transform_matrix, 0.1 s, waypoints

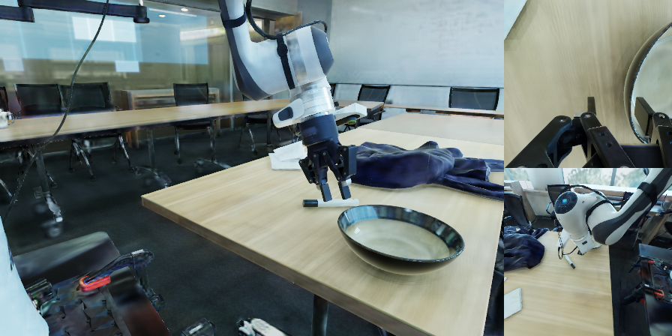R 585 -22 81, -1 -41 -91, -1 -91 41, 46. Camera 77 -371 321, 60 74 -29, 78 -63 0
matrix: 1.000 -0.013 -0.006 0.585 -0.014 -0.911 -0.412 -0.022 0.000 0.412 -0.911 0.081; gripper: 0.046

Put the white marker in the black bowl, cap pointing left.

matrix: 0.926 -0.372 -0.065 0.642 -0.378 -0.913 -0.151 0.028 -0.003 0.165 -0.986 0.096; gripper: 0.045
